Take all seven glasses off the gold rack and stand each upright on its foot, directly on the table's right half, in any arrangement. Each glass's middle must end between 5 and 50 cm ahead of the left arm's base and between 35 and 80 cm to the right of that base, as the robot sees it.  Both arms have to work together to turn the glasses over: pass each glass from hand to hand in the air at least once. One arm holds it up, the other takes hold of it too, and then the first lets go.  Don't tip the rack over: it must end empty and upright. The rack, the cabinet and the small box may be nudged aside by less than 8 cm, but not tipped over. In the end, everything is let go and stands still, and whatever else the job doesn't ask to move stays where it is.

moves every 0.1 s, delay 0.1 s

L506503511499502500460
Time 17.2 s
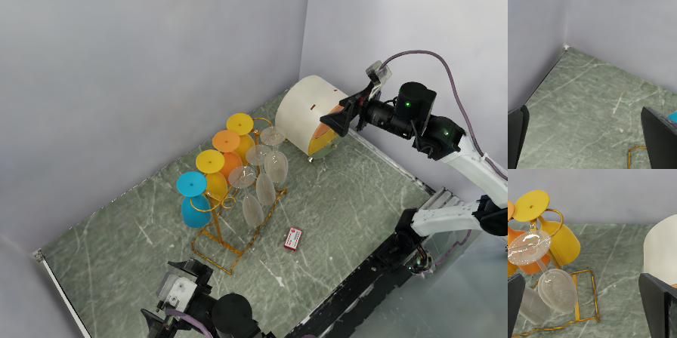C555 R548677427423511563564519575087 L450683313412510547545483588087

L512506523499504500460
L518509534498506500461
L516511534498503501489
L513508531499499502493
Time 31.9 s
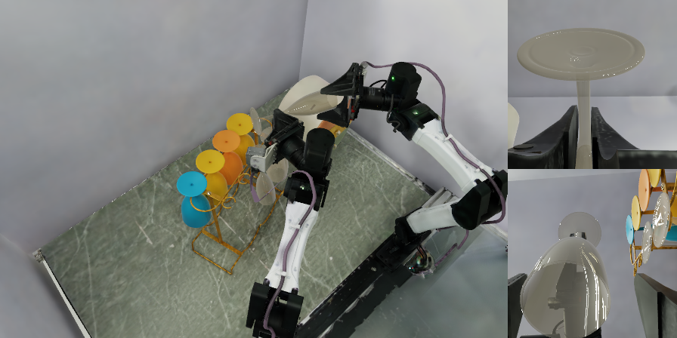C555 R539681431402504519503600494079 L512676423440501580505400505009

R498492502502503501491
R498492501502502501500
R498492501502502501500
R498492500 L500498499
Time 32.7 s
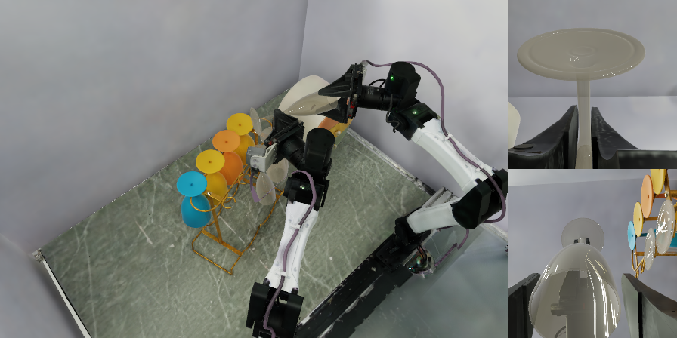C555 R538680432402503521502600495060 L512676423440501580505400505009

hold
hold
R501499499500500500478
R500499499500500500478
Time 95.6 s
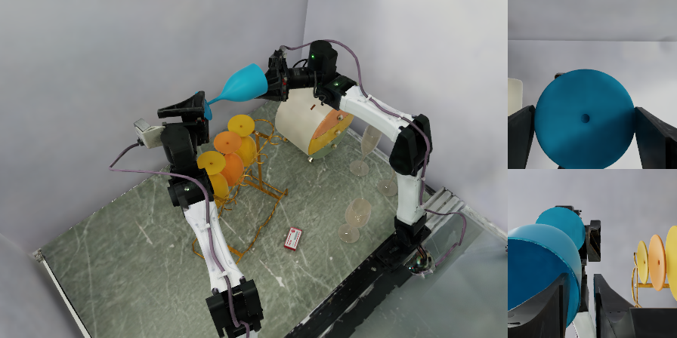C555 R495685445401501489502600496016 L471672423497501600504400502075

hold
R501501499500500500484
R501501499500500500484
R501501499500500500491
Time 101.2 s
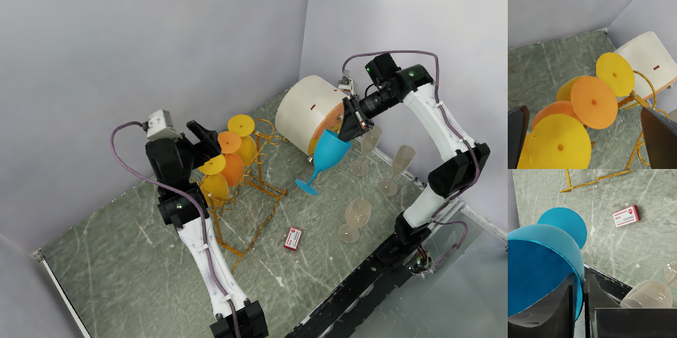C555 R556711426424565491553569549005 L467690404508521597588453503086

R522532514517503489496 L510529488489505518500
R524533514518503487496 L509530487489504519500
R521529514516503489496 L508530488489504517500
R525529513517503487496 L508533488488504519500
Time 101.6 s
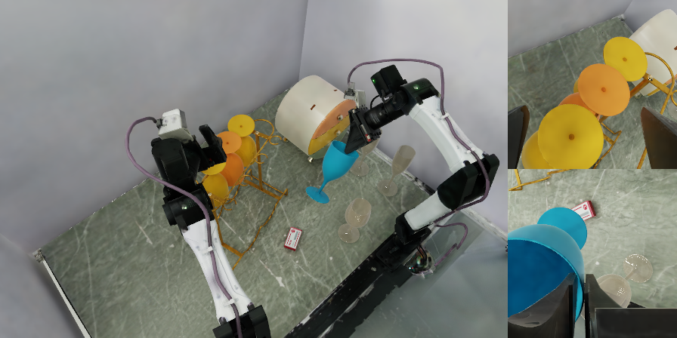C555 R563721426433574502562554557005 L468692402508525596595470500086

R528528513518503486496 L507534487487504520500
R523523513514503488496 L506533489488503516500
R526523511515503487496 L507534487487504517500
R528523512516504485496 L507533487488504518500
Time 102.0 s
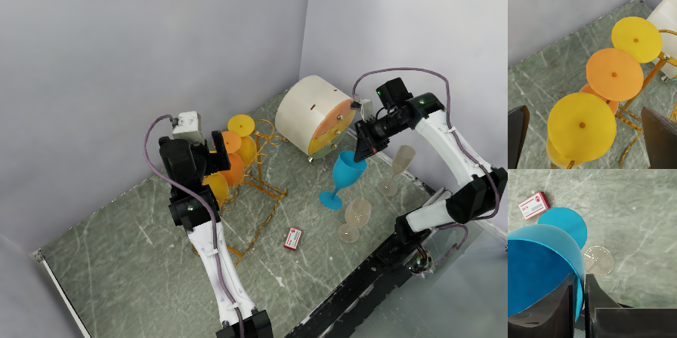C555 R572728425443581514569537563005 L468694400506530595599488498086

R523520511513503488496 L506532488488503515500
R522519510513503488496 L506529489489503511500
R517517512512502490496 L504526491490502508500
R517521511511502490496 L504526491491501505500
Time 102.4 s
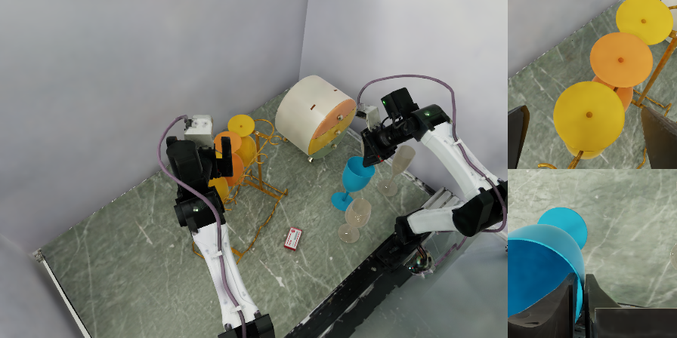C555 R580734425454585525573520565005 L467697398504534594600503495086

R515518510510502491496 L505525492491501504500
R508510511508502494496 L506524492492501502500
R504509511507501496496 L505522493492501501500
R501508511505501497496 L505522493492501500500
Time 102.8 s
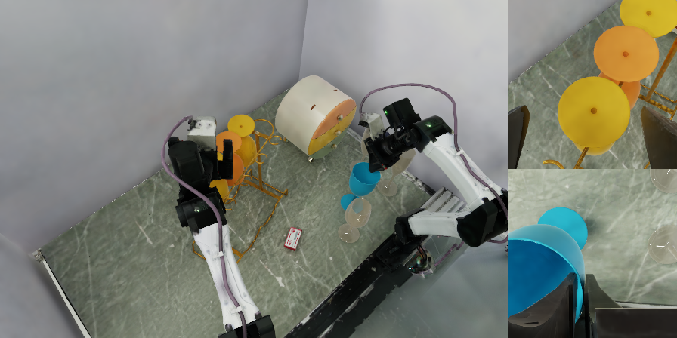C555 R585739425462587532576509565005 L467698398502536593600508495086

R501511510504501498496 L505521493492501499500
R500509509504501498496 L505521493492501499500
R500509509504501499496 L505520494493500499500
R499508509504501499496 L504515496495500499500
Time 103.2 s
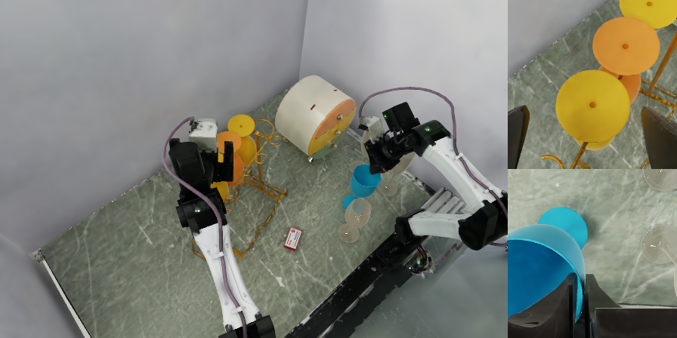C555 R586742425465587534576505565005 L467700396503539592600508494086

R499508509504501499496 L502507498
R498505509503501499496
R497502509 L499497500
R496500509 L499497500
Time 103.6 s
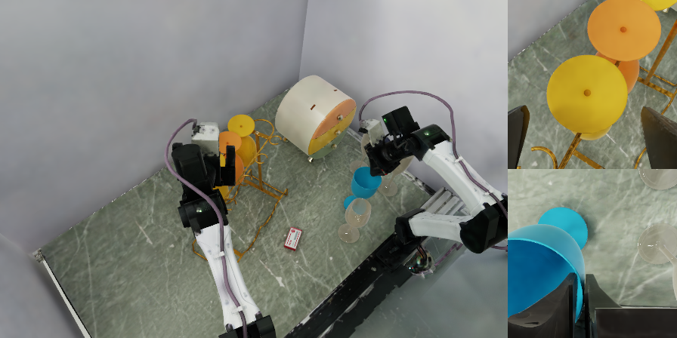C555 R587744425466587536576503565005 L468704395503543590600507494086

R496500509 L499497500
R496500508 L499497500
R496500507 L499497501
R497501505 L499498501
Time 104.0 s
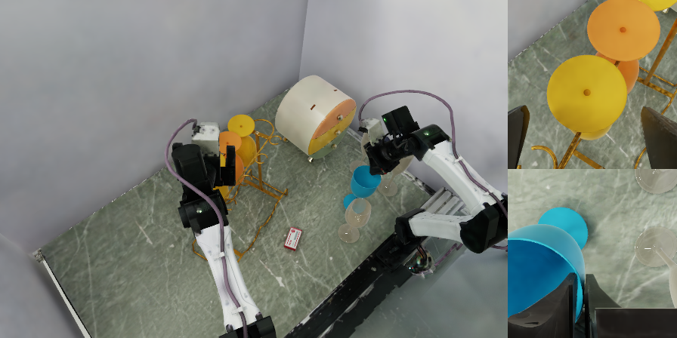C555 R587744426466586537576502565005 L468704395503543590600507494086

R498500503 L499499501
L499499501
L499498501
L499499501
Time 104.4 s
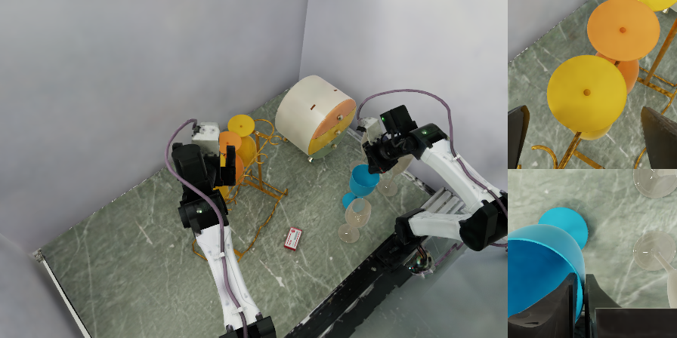C555 R586744427466586537576502565005 L468704395503543590600507494086

hold
hold
hold
hold
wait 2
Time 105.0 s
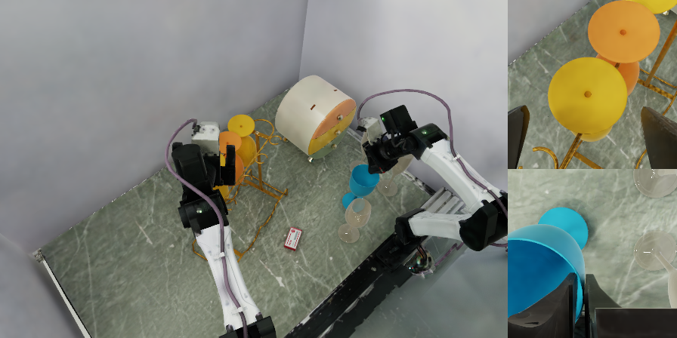C555 R586744427466586537576502565005 L468703395502542591600507494086

hold
R500505500 L501507505
R500509500499500501496 L501513509
R500510500 L500514509500499500500
R500514499 L500514511
R500515499 L501512511
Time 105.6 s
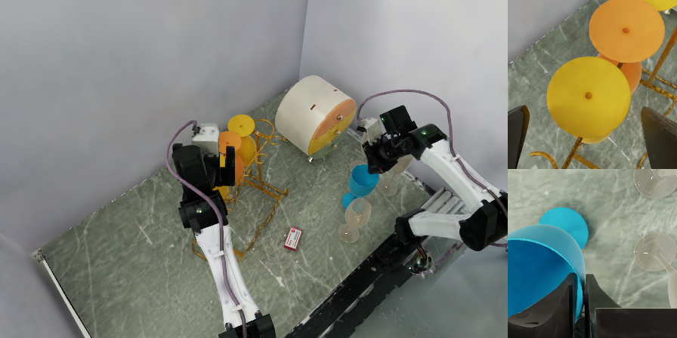C555 R586745427466586537576502565005 L468706396502542591600507494086

R500514499 L502510512
R500512499 L502511512
R500511500 L501512512
R500511499 L501513511
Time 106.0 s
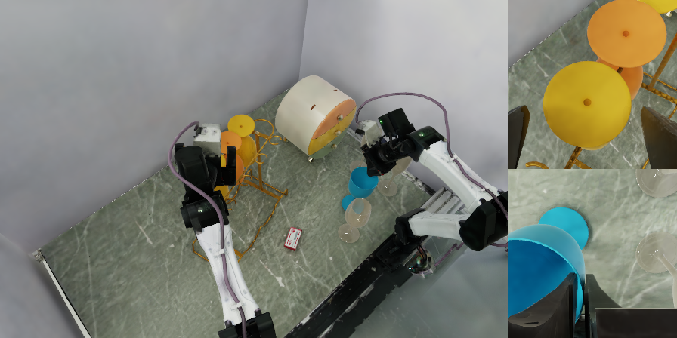C555 R586748427467587537576502565005 L468707398502540592599508494086

R500508499 L500517512498499498500
R500506499 L501520512497499498500
R500504499 L500518511497499498500
R500504499 L501517510496499498500
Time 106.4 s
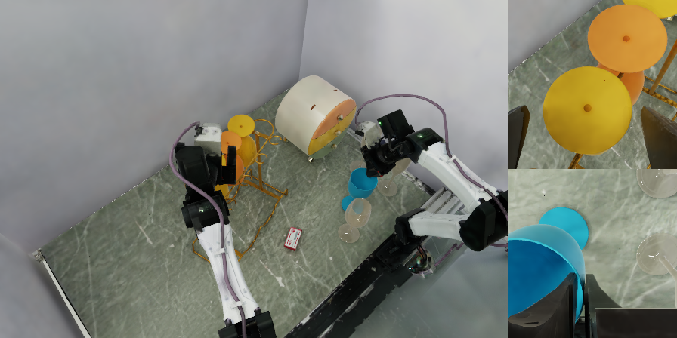C555 R586749427467587537576502565005 L468707399502539592599509494086

R501505498 L500516509496499498500
R501505498 L500515508496499498500
R501504498 L500514508497499498500
R500503499 L501513507497499498495
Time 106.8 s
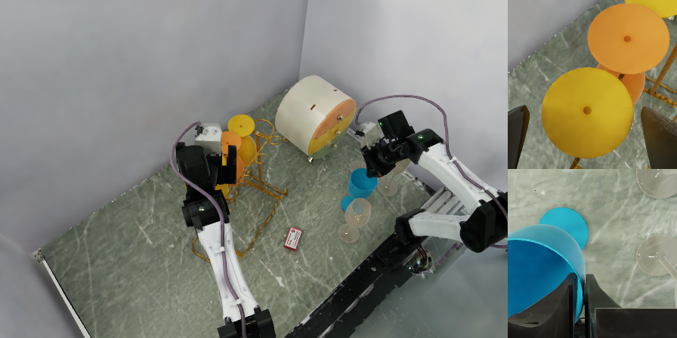C555 R586750427466586537576502564005 L468708400502540592599509494086

R499503499 L501512506497499498495
R499503499 L500508504
R499503499 L500502501
R499503499
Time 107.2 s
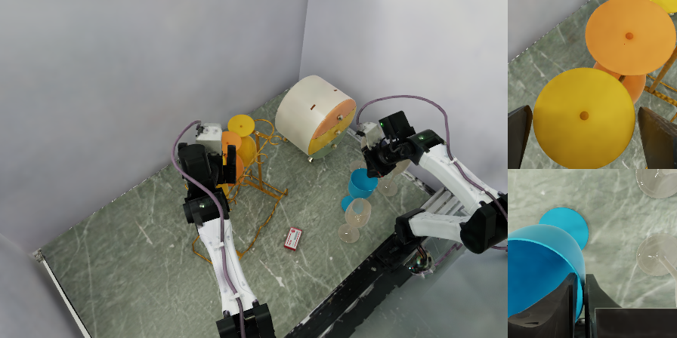C555 R587750427466586538577502564005 L468712402502542591600507495082

R499503499 L500497499
R499503499 L500497499501500500478
R500503499 L500497499501500500478
R500503498 L500497499501500500483
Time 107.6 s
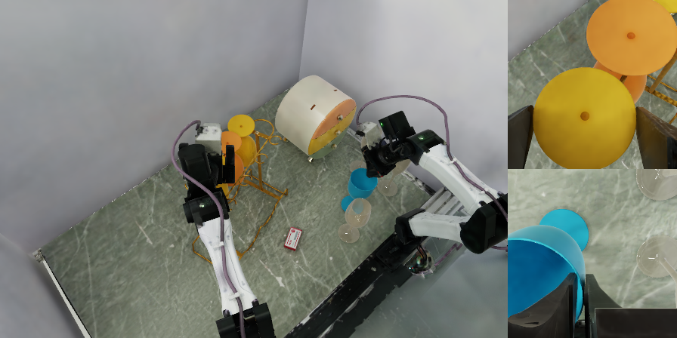C555 R586750427465586538577502564005 L468712402501542591600507495076

R500503498 L500497499501500500485
R500503498 L500497499501500500485
R501503498 L500497499501500500485
R501503498 L500497499
R501503498 L500497499
R501503498 L500498499
R501503498 L500498499
R501503498 L500498499
R501503498 L500498499
R501503498 L500498499
R501503498 L500498499
R501503498 L500498499
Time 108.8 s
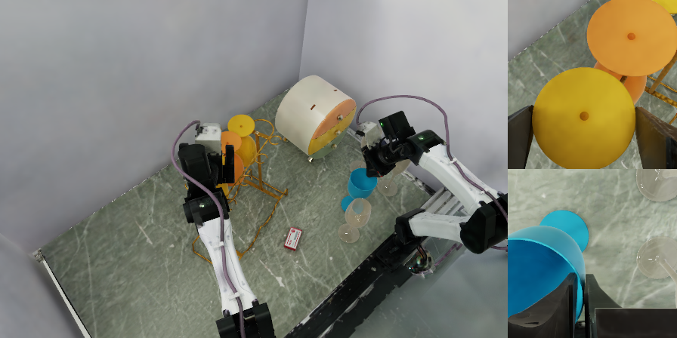C555 R586750427465586538577502564005 L468712402501542591600507496075

R501503498 L500498499
R501503498 L500498499
R501502498
R501502498
R501502498
R501502498
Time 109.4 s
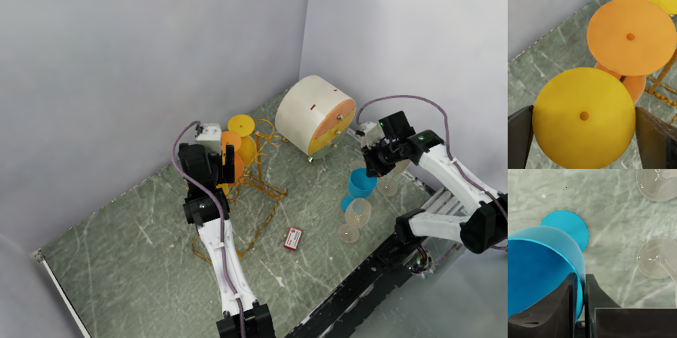C555 R586750427465586538576502564005 L468712402501542591600507496075

R501502498
R501501498499500499540 L498496500
R501501498499500499540 L496492499
R501500498499500500536 L495488499
R500495501501500500505 L495484498
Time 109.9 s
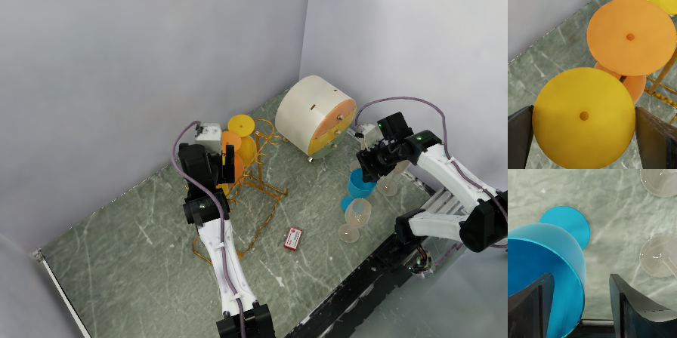C555 R586752427466587535576503565042 L468711402501542591600507496075

R502485499 L493486500
R505478496 L490494500
R507466494 L488503502496501499490
R509456494504500502500 L487509505495501499490
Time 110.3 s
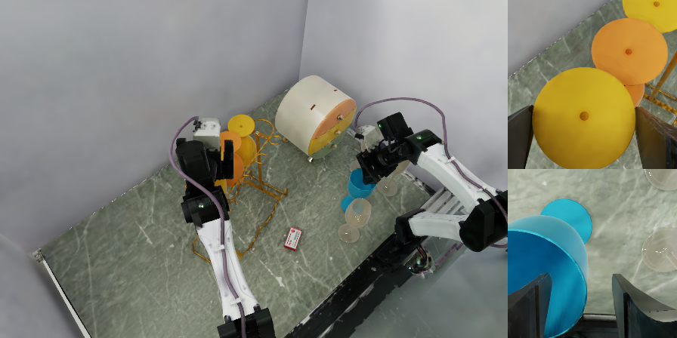C555 R587751425467588534576504565045 L467704401500538592600508497075

R508449493503500503500 L487511509495502499490
R508448491500500503500 L487513510495502499490
R495452496495500507500 L484511511496502499490
R484457502491500510500 L481509513496502500490
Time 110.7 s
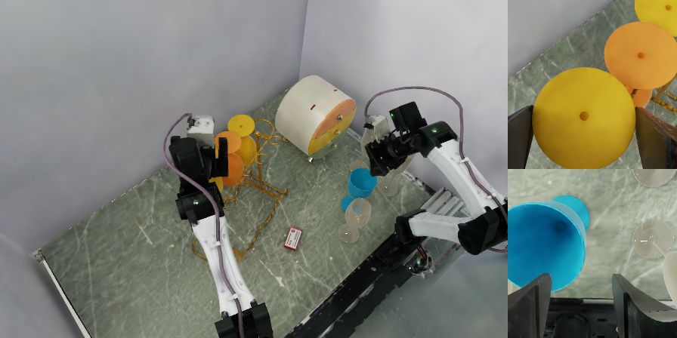C555 R589737424464586537577504564045 L464704402500539592600507497075

R475468507488500513500 L472501519499499498490
R471477510486501514500 L465496524501496496490
R473482508489502513500 L467496524501495494490
R472479509490502515500 L469495526502493490490
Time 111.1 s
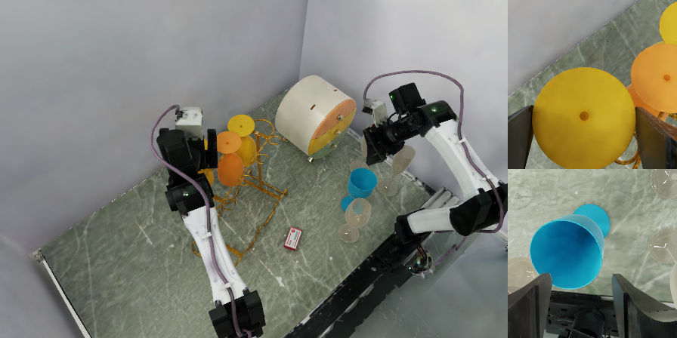C555 R583730428457586527575518564045 L456701408498536593600507500075

R469475512491503516500 L471494527504491486490
R471477512492503515500 L475497524504491486490
R468478515491503516500 L476501522504491482490
R464475516490503517500 L478504521505491478490
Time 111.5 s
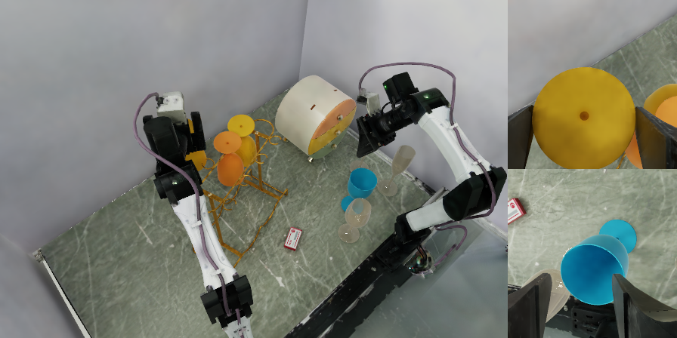C555 R576727431448583519573532560045 L450695416494529596600499507075

R458470522490503519500 L480504522507491475490
R455469524489503520500 L481507521508491473490
R466474516492502516500 L486507517506494479490
R465473515492502517500 L487502517508494481490
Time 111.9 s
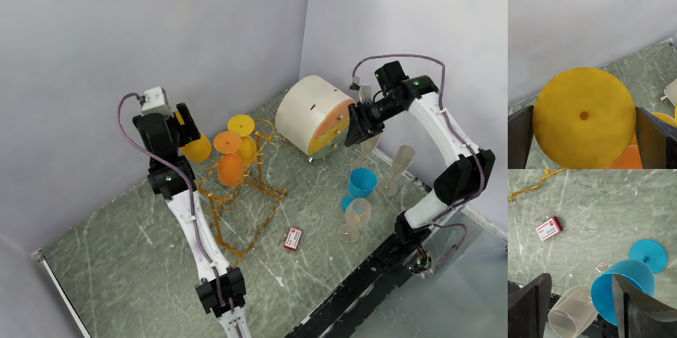C555 R567724438437577512570549552045 L448694422492524597596477513075

R462470515492501518500 L487501518509494480490
R466471515494501516500 L487501516509495483490
R462471518493501516500 L486505517509495482490
R461470518492501517500 L486511518508495481490
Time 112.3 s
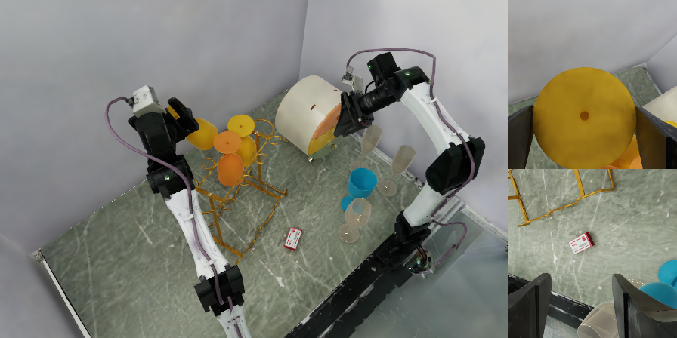C555 R559720442429570506564561546045 L448690426492517598591461514075

R465471515494501515500 L487510514506495484490
R463470516493501516500 L489503514508495483490
R462469516491501517500 L489499513510495482490
R466469515493500516500 L490501513508496484490
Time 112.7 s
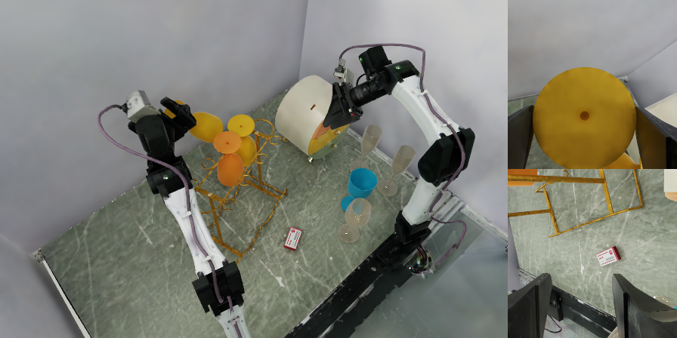C555 R550716447422562502558572539045 L448691430491512599583446515075

R463469517492500517500 L492504514508496481490
R461468517491500517500 L494500514510495479490
R467470513494500515500 L494503514508496482490
R464469514493500516500 L497505515507496480490
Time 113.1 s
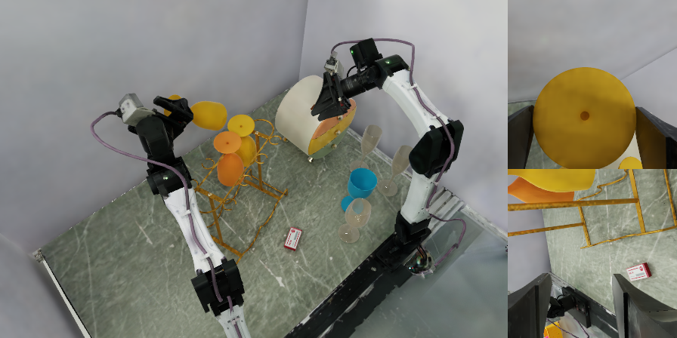C555 R541712453415552498549581531045 L448689433489506599572432513075

R463468515492500517500 L499498514508496479490
R467469514494500515500 L499500513507496482490
R463469516493500516500 L504504516506497480490
R462468516492500517500 L509509519505498478490
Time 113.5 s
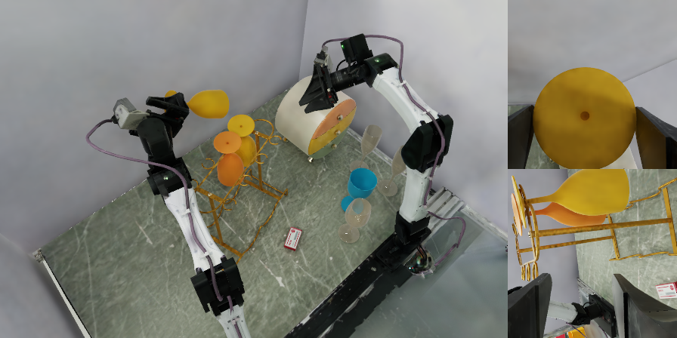C555 R532708457410543495541589522045 L448685435485501599559420509075

R467468513494500516500 L508510517503498481490
R464467515494500517500 L510511518503499480490
R462465516493500518500 L511513519502499478490
R468468513495499516500 L507514517502498481490
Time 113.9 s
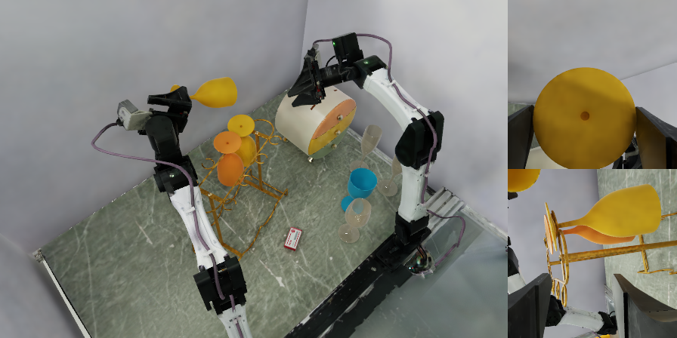C555 R522705461405532494531594513045 L453682437484498599544410505075

R466469514494499516500 L511513519501499480490
R468467513495499516500 L513512518501499480490
R469465513495500516500 L514511518501499480490
R477469507498500513500 L509511515500499485490
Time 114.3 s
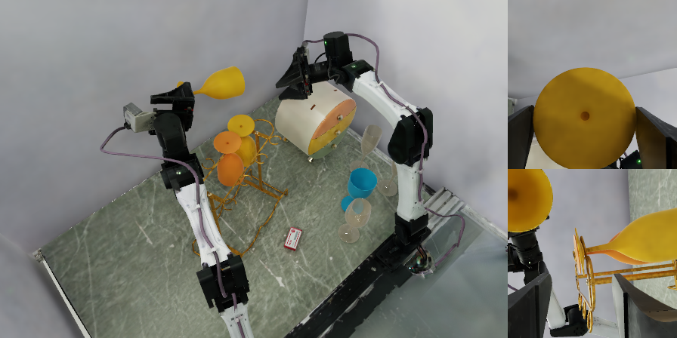C555 R513702466402520492520598503045 L457680440483498599528404503075

R481470505499500512500 L509509513499499487490
R484470505500500511500 L507509511499499488490
R483473506500500510500 L507509511498499489490
R483478505500500509500 L508511511498500490490
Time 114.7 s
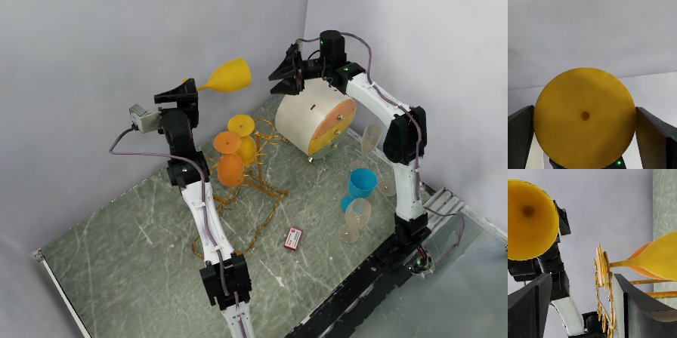C555 R508699468401512492512599498045 L461678441483498598517401500075

R485480504500500508500 L508511511497500491490
R488479502501500508500 L506512511497500492490
R489478503502500508500 L505513511497500493490
R489479503502501507500 L505514511497500493490
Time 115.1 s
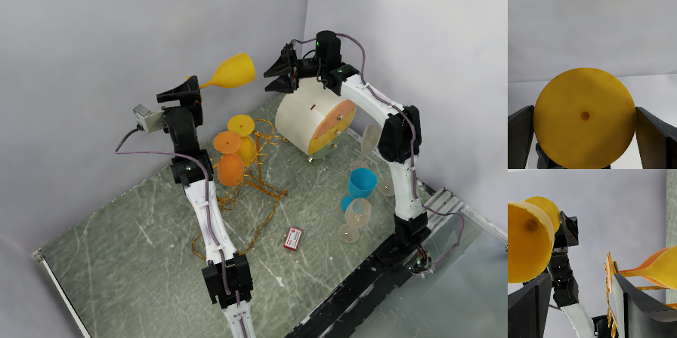C555 R504698469401507491508599494045 L464676442483498599510400500075

R488479503502501507500 L504515511497500494490
R490482501502501506500 L503515510497500495490
R493483501503501505500 L502515510497500497490
R495484501503501505500 L501514509497500498490
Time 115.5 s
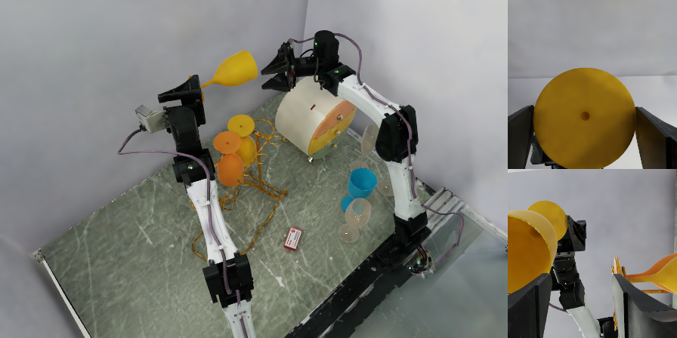C555 R502696470401504491505600492045 L465676442483498599505400499075

R496485501504501504500 L500515509497500498490
R496485501504501504500 L500515509497500498490
R496486501504501504500 L500514508497500499490
R497488500503501503500 L501511506497500499490
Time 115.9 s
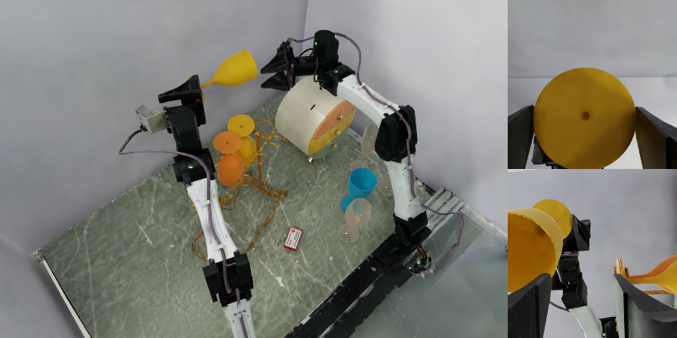C555 R502695470400503491504600493045 L465677444483500599504400500075

R497492499502501502500 L501504502
R498496501 L501497499
R499499502 L500494498
R500500503 L500494498
